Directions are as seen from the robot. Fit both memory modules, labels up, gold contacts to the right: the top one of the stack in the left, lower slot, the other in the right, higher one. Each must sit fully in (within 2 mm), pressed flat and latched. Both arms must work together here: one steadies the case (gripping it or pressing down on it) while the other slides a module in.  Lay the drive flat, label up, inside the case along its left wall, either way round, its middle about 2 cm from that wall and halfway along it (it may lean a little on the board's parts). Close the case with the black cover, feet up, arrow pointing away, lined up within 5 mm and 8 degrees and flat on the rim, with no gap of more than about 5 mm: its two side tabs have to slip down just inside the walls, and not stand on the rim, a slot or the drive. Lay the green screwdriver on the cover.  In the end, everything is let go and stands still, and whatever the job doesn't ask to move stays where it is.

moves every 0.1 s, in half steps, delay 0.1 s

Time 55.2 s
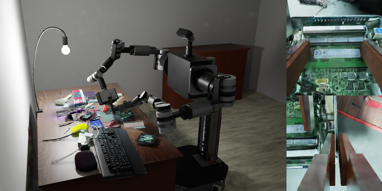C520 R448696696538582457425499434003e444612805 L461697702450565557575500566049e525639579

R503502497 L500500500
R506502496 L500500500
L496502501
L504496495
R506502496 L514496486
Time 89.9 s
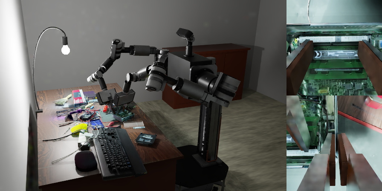C520 R449696696538582456425500434003e444612805 L458697705476593527576500566043e520596619

L500500500
L500500500
L500498500
L501496498
L501498498
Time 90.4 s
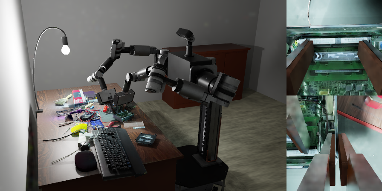C520 R448696696538582456425499434003e444612805 L458697705476593528576500565043e520597618

L502484501
L502470501
L505460491
L511452483
L510458484500500500492
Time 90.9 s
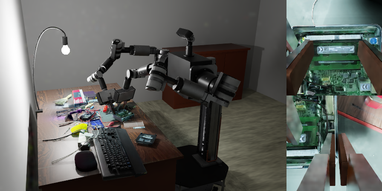C520 R448696696538582456425499434003e444612805 L460688703476593527576500565043e521594616

L509466488499500502492
L505482493499500502495
L501496498e498506493
Le498510495
hold
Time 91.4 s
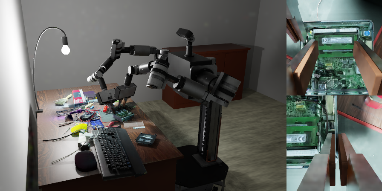C520 R448696696538582456425499434003e444612805 L461684702476593527576501565034e523591613

hold
hold
L501500496501498498500e499502497
L509506486500492494500e501500492
L518512473499482491500e502496488
L526516458498474489500e504492482
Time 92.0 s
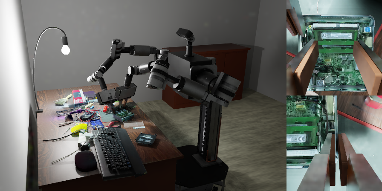C520 R448696696538582456425499434003e444612805 L463685698478594525570498571034e523590611

L534520448497468484500e506490479
L538522442496462482500e506490477
L543522435494458481500e510488474
L548522432493456483500e511488470
L551522431493454483500e512488468
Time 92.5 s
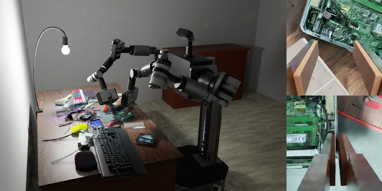C520 R448696696538582456425499434003e444612805 L475692681487598514537492593034e525587605

L553520430491456484500e511488470
L552518434490458486500e512488472
L548516439492460487500e512488472
L543512445493464489500e511490474
L537508458495470492500e509492480
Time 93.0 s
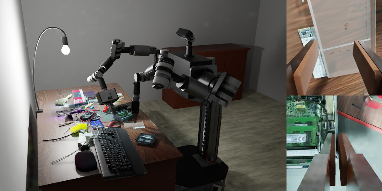C520 R448696696538582456425499434003e444612805 L488697664497600503496497600033e528584598

L526506469494478494500e507496486
L515504482497488497500e503498492
L506502494e502498494
hold
hold
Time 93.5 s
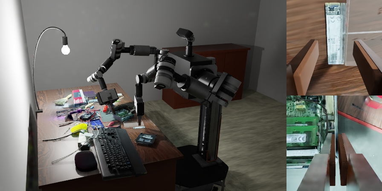C520 R448696696538582456425499434003e444612805 L492697659500600500485500599033e529583595

hold
hold
L500502500500500500473
L500504500500500500473
L500504500500500500494
L500504500
